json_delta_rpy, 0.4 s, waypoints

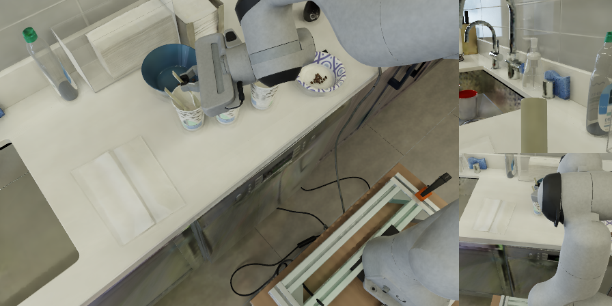R 601 162 185, 52 81 -29, 84 -54 1, 10. Camera 173 396 780, 34 -29 -89, -64 -77 1

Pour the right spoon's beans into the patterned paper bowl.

{"arm": {"position": {"x": 11.9, "y": 3.3, "z": -34.1}, "rotation": {"roll": 0.9, "pitch": -0.3, "yaw": 0.4}, "grip": 0.08}}
